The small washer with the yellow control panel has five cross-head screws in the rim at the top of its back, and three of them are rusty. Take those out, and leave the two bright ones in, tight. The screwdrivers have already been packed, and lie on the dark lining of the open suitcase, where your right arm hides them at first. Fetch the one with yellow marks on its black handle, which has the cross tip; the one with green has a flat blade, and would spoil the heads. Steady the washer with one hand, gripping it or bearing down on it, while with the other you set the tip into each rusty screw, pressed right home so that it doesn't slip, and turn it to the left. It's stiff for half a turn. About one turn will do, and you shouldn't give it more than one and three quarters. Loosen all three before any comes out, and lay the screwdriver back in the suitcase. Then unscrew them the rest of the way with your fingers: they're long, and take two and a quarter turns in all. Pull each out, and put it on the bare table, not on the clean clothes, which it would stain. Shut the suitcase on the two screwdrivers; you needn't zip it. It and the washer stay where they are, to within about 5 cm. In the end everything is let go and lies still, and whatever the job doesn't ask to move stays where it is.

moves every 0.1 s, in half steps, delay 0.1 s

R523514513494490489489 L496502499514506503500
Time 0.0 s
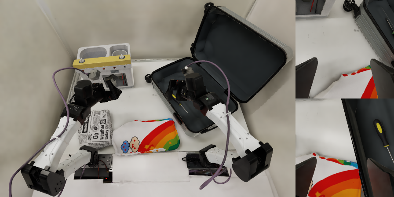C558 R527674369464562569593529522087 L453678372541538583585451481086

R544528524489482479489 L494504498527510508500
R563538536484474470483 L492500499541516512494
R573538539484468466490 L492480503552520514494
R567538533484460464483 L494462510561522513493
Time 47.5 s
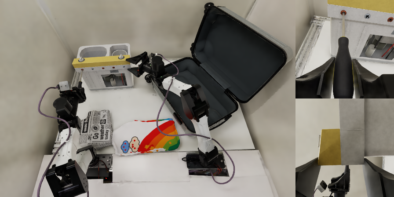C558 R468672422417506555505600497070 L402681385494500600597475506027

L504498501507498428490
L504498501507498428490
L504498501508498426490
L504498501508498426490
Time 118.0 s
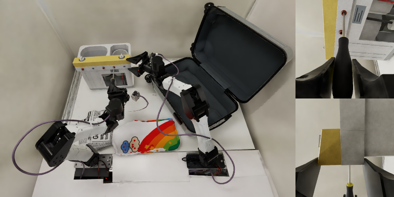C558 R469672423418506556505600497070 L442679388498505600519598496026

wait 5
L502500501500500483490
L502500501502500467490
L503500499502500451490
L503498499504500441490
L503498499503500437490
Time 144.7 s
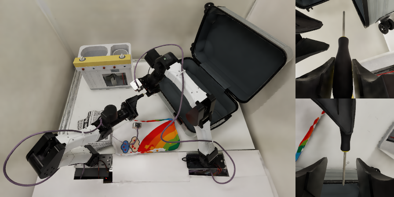C558 R492676370443581488442471576050 L479685374577521560468594509026

R502496501
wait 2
R489516500
R480530503502504501500
R480534503
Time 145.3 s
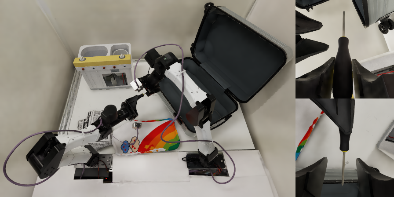C558 R491678370443581488442471576050 L479685374577521560468594509026

R477532504502506501500
R480520507504508501500
R484516509504508501500
R487514506504508501500
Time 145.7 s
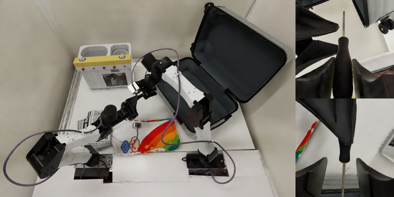C558 R487684370443581487442472577050 L479685374577521560468594509026

R490512505504506500492
R492512503504506500492
R492510503504506500494
R492512503503506499500
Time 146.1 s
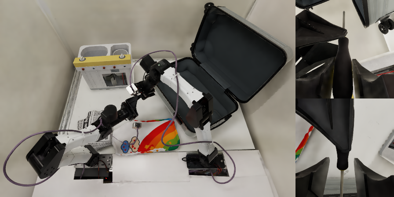C558 R485686370442581488443471577042 L479685374577521560468594509026

R494510504503506499500
R497506503503506497500
R501506503503504497500
R504506501501504496500
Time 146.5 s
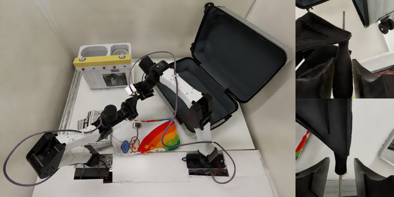C558 R484687370442580488443470577042 L479685374577521560468594509026

R506506502501504496500
R506506502501504496500
R506504502
R504500501
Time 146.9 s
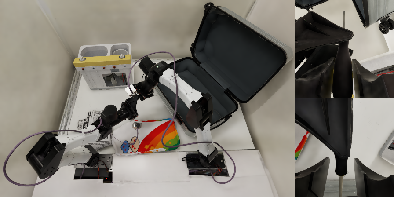C558 R484688370443581489444471577042 L479685374577521560468594509026

R502496501
R500494500
hold
hold
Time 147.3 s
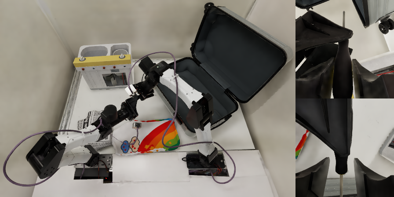C558 R485687370443582490444470578042 L479685374577521560468594509026

hold
hold
R500500500500500500460
R500502500500500500460
R500500500500500500473
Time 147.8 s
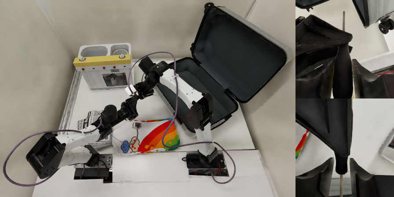C558 R484687370443582490444470578019 L479685374578521559468594509026

R500502500500500500481
R500500500500500500481
R500502500500500500481
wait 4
L500502500500500500529
L500500500500498500529
L500502500500498500527
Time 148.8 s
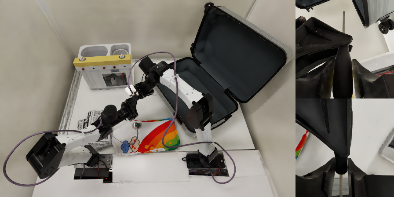C558 R485688370443582490444471578020 L479685374578521559468594509052

hold
hold
hold
hold
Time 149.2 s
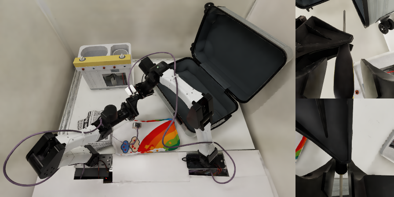C558 R485688370443582490444471578020 L479685374577521560468594508054

L481498484
L461494467
L446492453
L441500449
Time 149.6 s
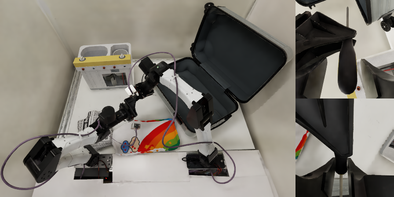C558 R484687370443581490444470578020 L475681370577516561471595512054

L439516452491502507500
R505500504 L444522452490504509500
R505500504 L447526455489504511500
R503500503 L452538457486504514500
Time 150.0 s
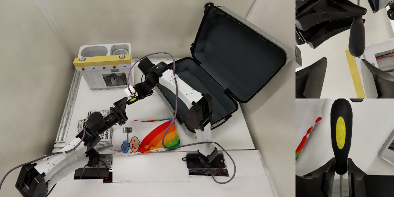C558 R484687369443582490444470577020 L464674363576510564475596515054

R529500507496518500490 L464550494486492518500
R556500511492534499490 L473558530486480520500
R580500515489548500490 L479554565490466520494
R589490520491556501490 L474538587499456519494
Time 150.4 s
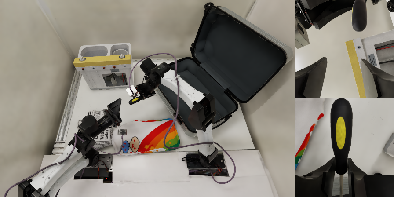C558 R490689370444583493452475584020 L458678364571516568470595509053

R584488522491556501490 L469508595509450514492
R577492522491556501490 L466480596520448510500
R575502523489556500490 L466456596528448507494
R580508521487558499490 L469436600533448504500
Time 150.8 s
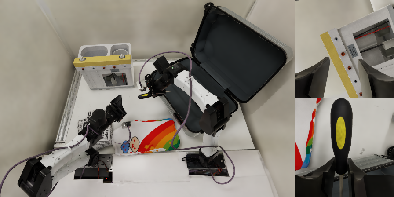C558 R504686372444583506476478595020 L453688377551527582459591496045

R582506522487558499490 L470420602537446504494
R582504522487560501490 L470418602537446504500
R582504522488558502490 L467418599537446504493
R583506520487558499490 L466428596533446504500
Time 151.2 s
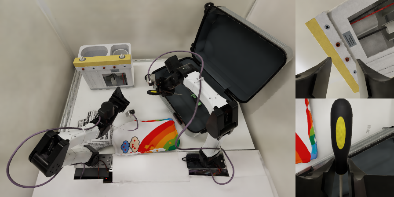C558 R516687375448584516504484599020 L448685392528521594455589493038

R583506520487558499490 L464436596530446505494
R583506520487558499490 L463442595530444505500
R583508518487558499490 L467448567524458505500
R586508517487558499490 L473456537518472503500
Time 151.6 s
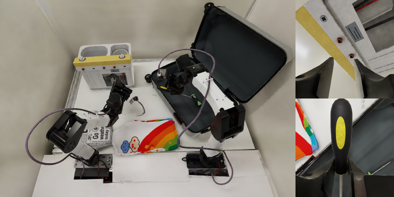C558 R529686378455586525532489594020 L445681405504512599454588491032

R584512516487558499490 L480460512513486501500
R582514515487556499490 L488464508511492500500
R570534513488554497490 L494470509508494501500
R562550512490550498490 L496470509508496501500
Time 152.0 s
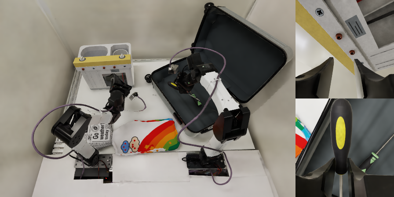C558 R542687381464588531557494582020 L443679405499510600454588491032

R544574509490544498490 L496474509506498502500
R530584512494538500490 L498486506
R519574518498530499490 L501496503
R509574521502526501490
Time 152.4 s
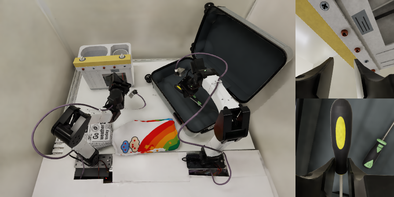C558 R547700380472591530571499571020 L442676406497507600454588493032

R506578524506522500490 L504500500
R504590523504522500490 L504500500
R503572520504518500490 L504502500
R501564524504516500490
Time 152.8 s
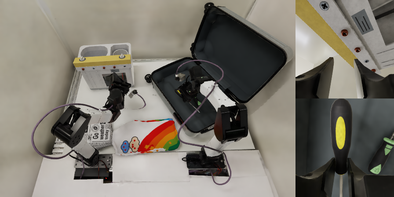C558 R548711380475591532577499564020 L442676406497507600453588493032

R499564525504512500490
R497572518500510500490
R497572512498508499490
R496556511498506499490
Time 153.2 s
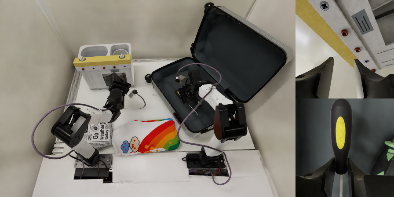C558 R549717381477591534580498560020 L442676406497507600453588493032

R496546511
R496540509
R498544506
R497546501
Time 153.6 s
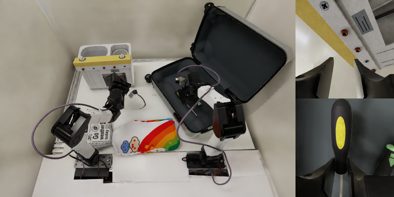C558 R549720382477590536581497559020 L442676406497507600453588493032

R497546501
R497544501
R497540501
R497536501
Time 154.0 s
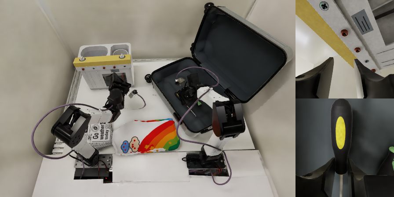C558 R549723383477590536581497559020 L442676406497507600453588493032

R496530500
R496528499
R496528499
R499528497
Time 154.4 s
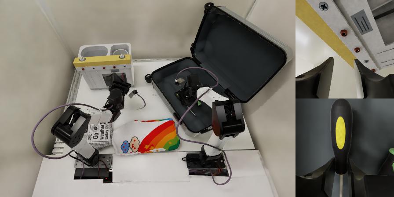C558 R549724383477590536581497559020 L442676406497507600453588492032

R500524496
R499514497
R497504501
R497498503
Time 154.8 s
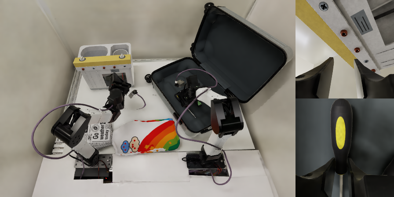C558 R549727382478591534581498558020 L442676406497507600453588492032

hold
hold
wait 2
R500500500500500500523
R500500500500500500523
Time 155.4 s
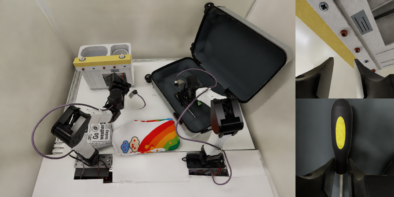C558 R549727383478591535581498558020 L442676406497507600453588492032

R500500500500500500522
hold
hold
hold
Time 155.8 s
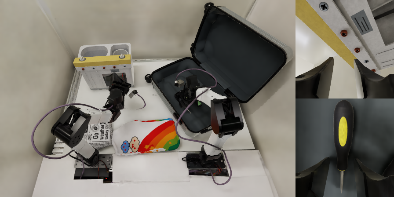C558 R549727383478591535581498558042 L442676406497507600453588492032

hold
R509474488 L498498527
R516450476 L497498552501498498500
R521422469 L495500571
R521396469 L493516577
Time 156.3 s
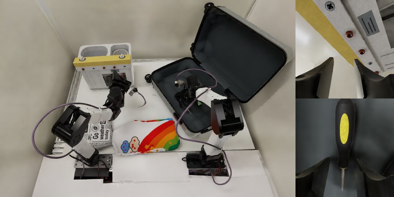C558 R549725380478592533581498558042 L442672411497504600455589495032

R519406479 L495532556494498504500
R516404487 L499532545492500503500
R513408484 L500528539494500504500
R512402481 L499522540495500502500
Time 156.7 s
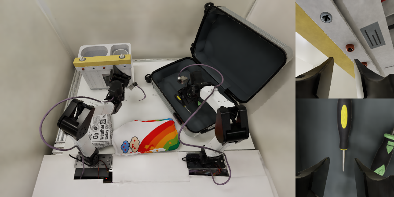C558 R551712379478591535582498557042 L442673418497505600455589494032

R512390481 L496524531
R511386478 L496526520494500504500
R510392476 L498528510494500504500
R510418476 L498528510494500504500
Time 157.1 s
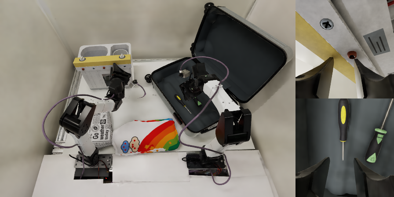C558 R551697380478591537582497557042 L441673421496504600455589495032

R508432473 L499528508494500504500
R508442473 L498528510492500503500
R509440478 L501526509494500504500
R507442481 L500516504
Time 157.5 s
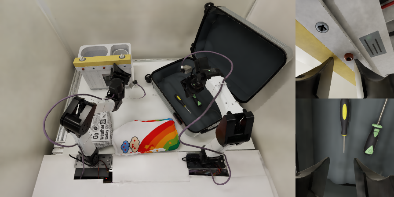C558 R552689379479591535582497557042 L442675422497506600454588493032

R507452483 L499506502
R507462483 L499506502
R506466485 L499506502
R507466488 L499506502
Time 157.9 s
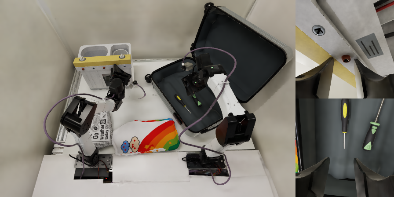C558 R552684378479591535582497557042 L442675422497506600454588493032

R506468490 L499506502
R506468491 L499506502
R506476491 L499506502
R505484493 L499506502
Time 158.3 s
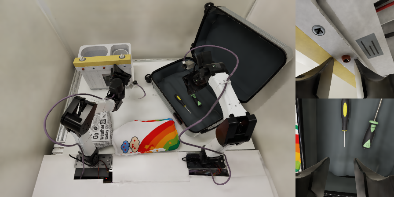C558 R552681377479591536582497557042 L442675422497506600454588493032

R505490493 L499506502
R504490495 L499506502
R503490497 L499506502
R503490497 L499506502
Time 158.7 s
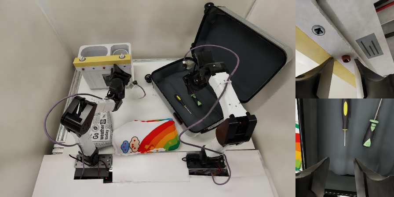C558 R552680377479591535582497557042 L442675422497506600454588493032

R503492497 L499506502
R501496496 L499506502
L499506502
L499506502
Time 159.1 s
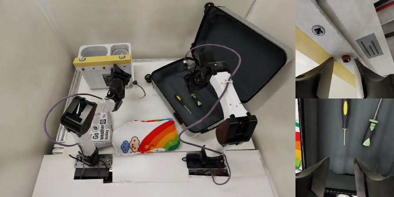C558 R553680376478591535581498558042 L442675422497506600454588493032

L499506502
L499506502
L499506502
L499506502498500499467
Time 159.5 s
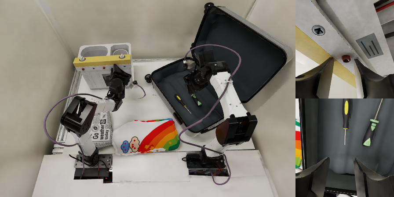C558 R553680376477591534581498559042 L442675422497506600454588493032

L499506502498500499467
L499504502498500499480
L501498503500502500488
L501498503500502500488
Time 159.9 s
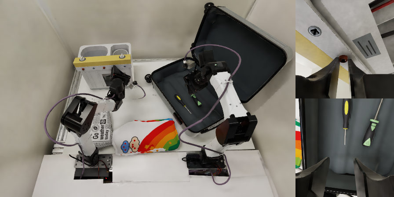C558 R553680376477591534581498559042 L441676422496507600453588492013

L502498501501502498488
L501498503502502456490
L502498501504502413490
L502498501507502374490
L500500500506502354490
L500500500506502343490
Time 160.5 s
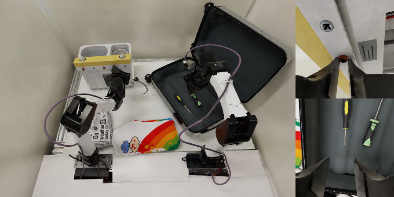C558 R553680376477591534581498559042 L441678422498505600494600495013

L500500500506502339490
L500502500507502335490
L500502500507502335490
L502502501506504332490
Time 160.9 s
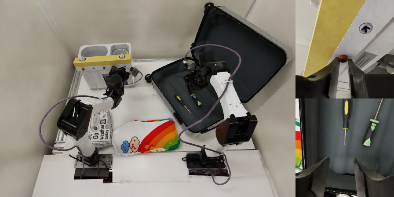C558 R553680376477591534581498559042 L442681422499501600562578500013

L502502501506504332490
L502502501506504332490
L502504501506502332490
L502504501508502333490
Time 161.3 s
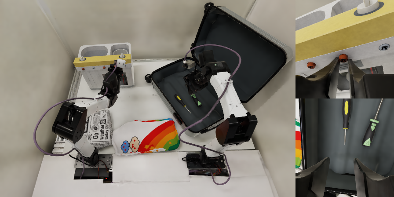C558 R553680376477591534581498559042 L445683422499498600599514502013

L501504496508502333490
L500504494508502333490
L499504491508500333490
L499502491508500333490
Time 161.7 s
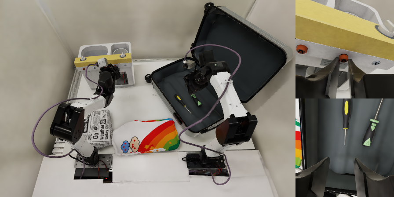C558 R553680376477591534581498559042 L449682423496497600582442501013

L499502491510500334490
L498502493510500334490
L498502493510498334490
L498500493510498334490
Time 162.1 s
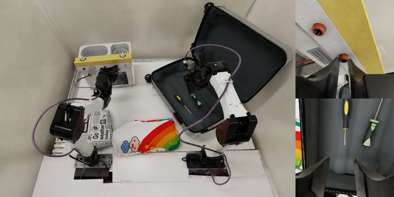C558 R553679376477591535581498559042 L451679423493498600519402500013

L498500493510498334490
L497500492507498378520
L495500491506498420520
L493500491504498458518
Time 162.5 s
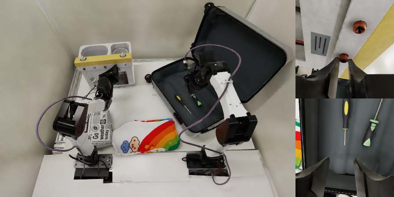C558 R553679376477591535581498559042 L451677424491502600459409499030

L496492488507498477500
L496492488507496488500
L496494488506496491500
L496500488503496497500
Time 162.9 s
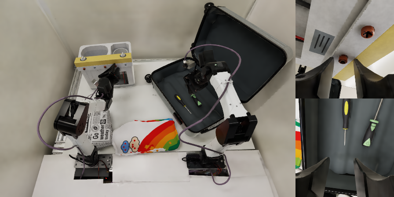C558 R553679376477591535581498559042 L450675424492501600450413496031

L495506490499496545500
L497502492496498593500
L500496496495498633500
L500488496494500657500
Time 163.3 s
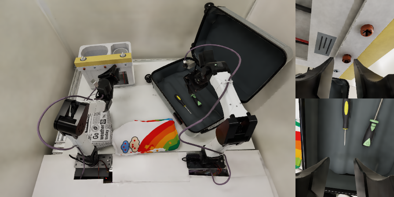C558 R553679376477591535581498559042 L451679423491500600474404498031

L497484497493500669500
L497482501493500676500
L497480503492500679500
L494478504493500682500
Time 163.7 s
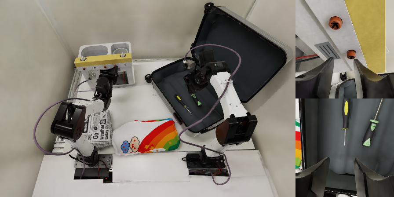C558 R553679376477591535581498559042 L450683422494497600546411500031

L496480500492500684500
L494478500491500686500
L491474501493498686500
L489470500494498689500
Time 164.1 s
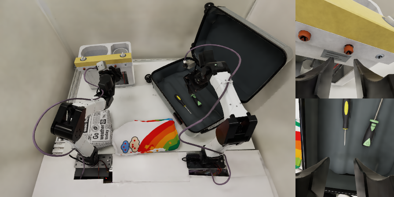C558 R553679376477591535581498559042 L448687422499498600595469501031

L488470502494498689500
L488476504493496693500
L489482506490496694500
L491482507492496695500
